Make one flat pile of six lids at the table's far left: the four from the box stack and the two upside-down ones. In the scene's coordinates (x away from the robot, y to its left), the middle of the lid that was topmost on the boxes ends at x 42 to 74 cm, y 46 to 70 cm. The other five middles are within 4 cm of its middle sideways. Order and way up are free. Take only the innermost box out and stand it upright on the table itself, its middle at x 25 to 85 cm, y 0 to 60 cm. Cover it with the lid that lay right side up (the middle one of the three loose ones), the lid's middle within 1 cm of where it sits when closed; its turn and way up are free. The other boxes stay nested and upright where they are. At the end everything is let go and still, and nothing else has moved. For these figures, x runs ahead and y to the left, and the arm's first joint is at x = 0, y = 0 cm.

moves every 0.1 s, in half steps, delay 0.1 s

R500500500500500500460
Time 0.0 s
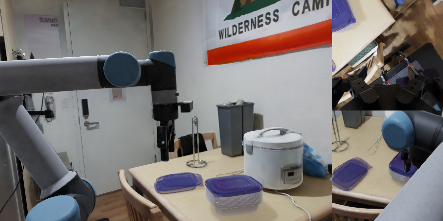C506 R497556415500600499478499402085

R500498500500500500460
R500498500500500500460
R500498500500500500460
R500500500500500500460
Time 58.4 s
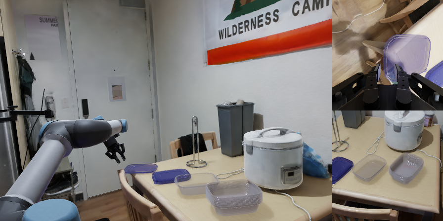C506 R423614593545589495588455488031

R499512498
R498508501
R499510498
R499508498
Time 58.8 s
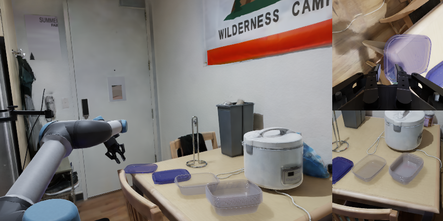C506 R422615593545589494588455488031

R499504498
hold
hold
hold
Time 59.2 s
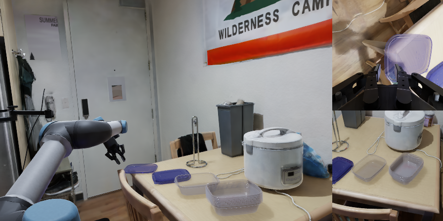C506 R422616593545589494588455488031

R512522500
R529562497
R540578495
R528554496
R513518498
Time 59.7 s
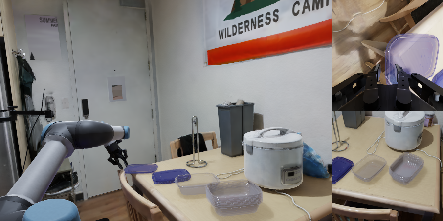C506 R426625593545589494588455488031

R506504498
R506504498
R504504499
R506500501
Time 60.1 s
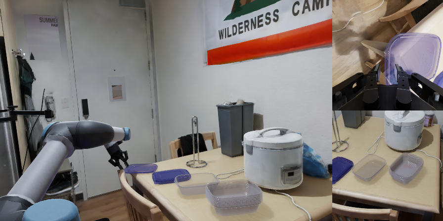C506 R427626592545589494588455489031

R504500499
hold
hold
hold
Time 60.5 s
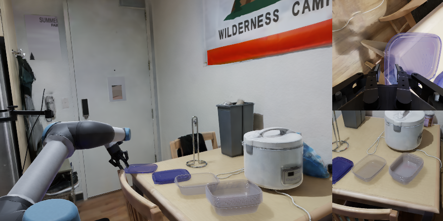C506 R427626592545589494588455489031

hold
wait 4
R500498500500500500469
R500498500500500500469
R500498500500500500470
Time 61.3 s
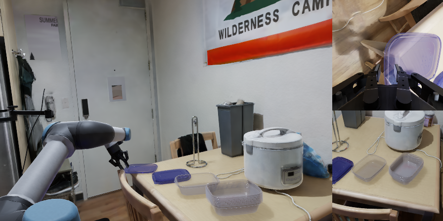C506 R427626592545589494588455489022

R499498503500500500485
R498498501500500500489
R500500500500500500489
R499506498498500501489
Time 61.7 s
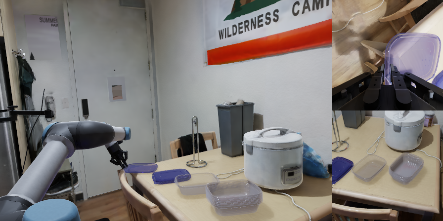C506 R427626593545589494588455488011

hold
hold
R501504497
hold
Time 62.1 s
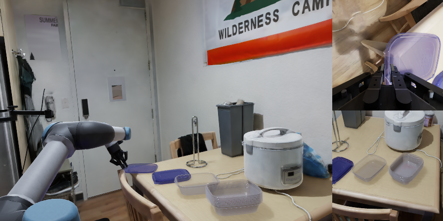C506 R427626593545589494588455489011

hold
hold
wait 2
R511460498
R532384491
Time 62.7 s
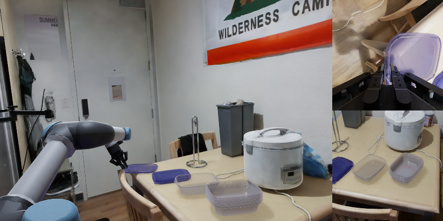C506 R428626592545589494589455489011

R541350485
R528394489
R509460496
R501494502
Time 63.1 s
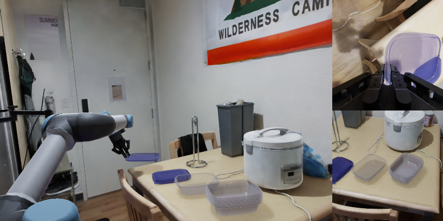C506 R433607590545589493589455489011

R500494500
R500494500
hold
hold
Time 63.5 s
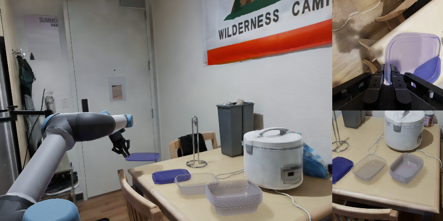C506 R433607590545589493589455489011

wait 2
R506498498
R523496495
R549490487501498502490
R576484477499496503490
R598480464499494506490
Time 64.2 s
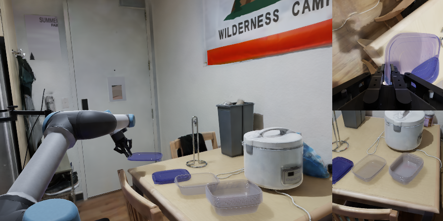C506 R438606589544590494589455489011

R616478450499494506490
R628478433500492507490
R636476416502492506490
R638478400502490506490
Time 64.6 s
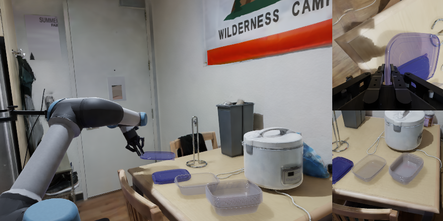C506 R459602579541591495591459493011

R636478382502490503490
R629482368502490503490
R617484357502490503490
R602488349502488503490
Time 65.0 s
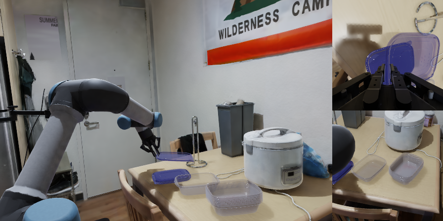C506 R483598558539592499592461499011

R587492348503488501490
R571496349502490499490
R556498356502490499490
R539500367502490499490
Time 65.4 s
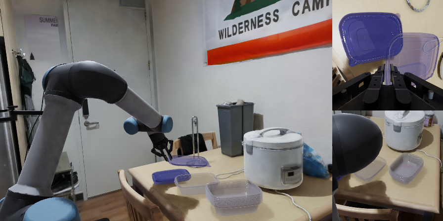C506 R499597531539592503592461504011

R528502382502492499490
R517504403502494499490
R509504427
R505504456502496499490
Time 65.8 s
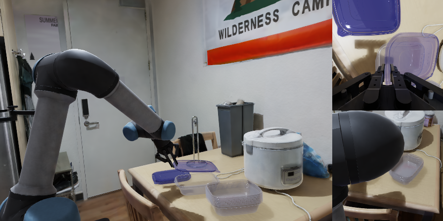C506 R504597510539592505591460508010

R500504481
R499502496
hold
hold
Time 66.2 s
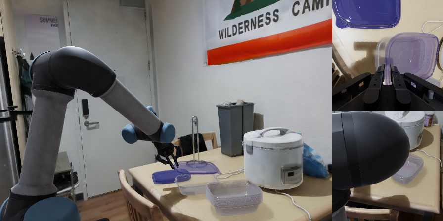C506 R504597506540591506591460509010

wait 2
R498522501498500497490
R499564503498502487490
R497600499499504479490
R495594496500504481490
R495552496499502491490
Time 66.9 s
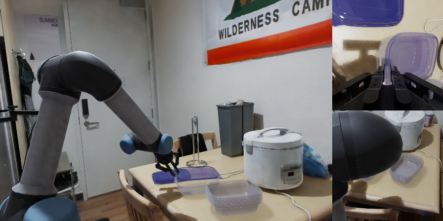C506 R504608507547588505588452508010

R494518499
R496506501
R497506499
R498504501
R498504501
R498504501
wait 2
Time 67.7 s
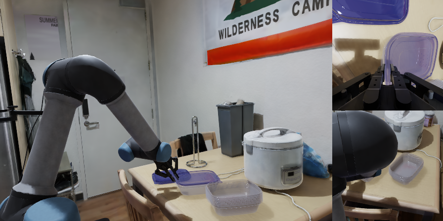C506 R504612506549587505586450508010

R503498501500500500514
R507496500500500500511
R507496500500500500511
R504498499
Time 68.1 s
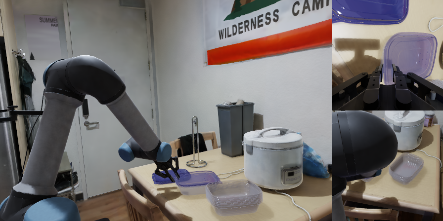C506 R504612506549587505586450508020

R496488501
R490478499
R490476499
R494472499500500500538
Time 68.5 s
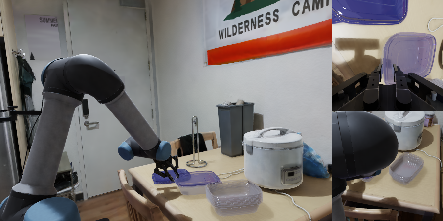C506 R503610506549587505587450508022

R498468501500500500538
R500460500500500500537
R501460502502500499525
R501460502502500499513
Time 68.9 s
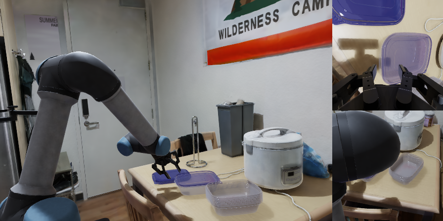C506 R503606506549587504587451508053

R501460502
R501458502
R501458502
R501458502
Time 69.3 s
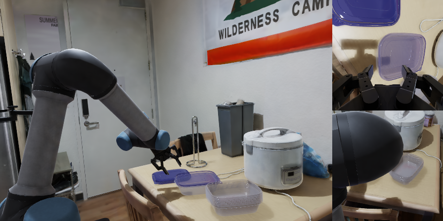C506 R503600506549587504587451508060

R501460502
R501470502
R501482502
R501492502
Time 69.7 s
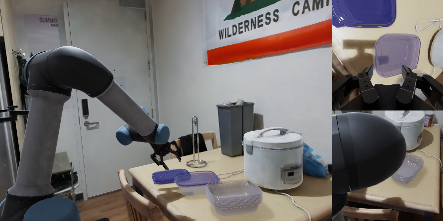C506 R503595506549587504587451508060

R501494502
R500494500
R500494500
hold
hold
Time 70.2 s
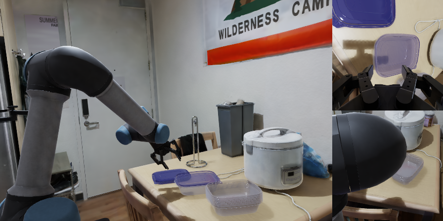C506 R503594506549587505586450508060

hold
hold
hold
hold
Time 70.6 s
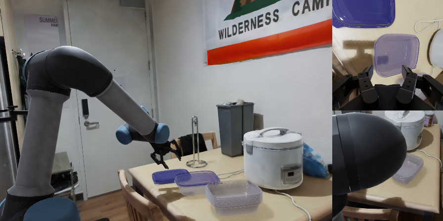C506 R503594506549587505586450508060

hold
hold
hold
hold
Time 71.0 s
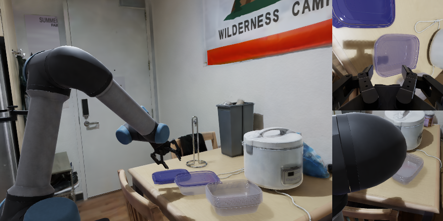C506 R503594506549587505586450508060

hold
hold
hold
hold
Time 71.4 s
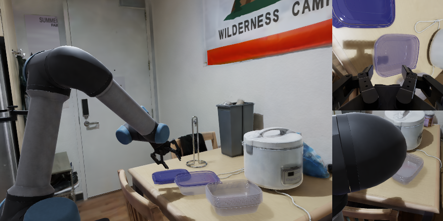C506 R503594506549587505586450508060

done
